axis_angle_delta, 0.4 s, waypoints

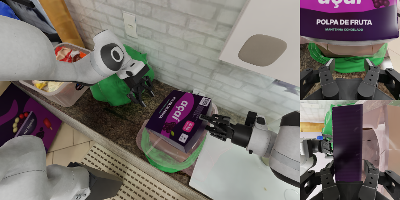R 459 -96 265, 7 93 -36, -3 -36 -93, 55. L 463 167 226, -6 -61 -79, -100 9 0, 59. Camera 158 -13 793, 46 25 -85, 49 -87 1

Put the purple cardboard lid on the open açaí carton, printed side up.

right position: 0.1 0.0 -0.8; rotation: 0.99 -0.05 -0.16 0.3; gripper: 1.6
left position: 0.1 -1.1 -1.2; rotation: -0.51 -0.45 -0.73 0.3; gripper: 6.0
